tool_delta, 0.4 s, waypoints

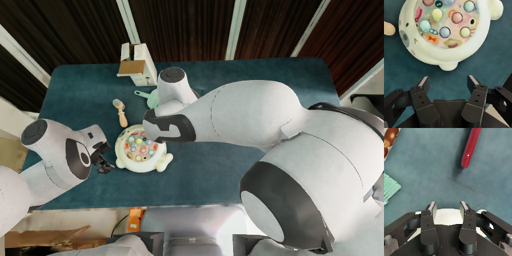R -104 793 356, -12 99 -6, 45 0 -89, 42. L -339 768 222, 12 99 8, 57 0 -82, 65. Camera 875, -2 91 41, 100 2 0

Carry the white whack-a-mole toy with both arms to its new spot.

R487495500500500499500 L500500500500500500501
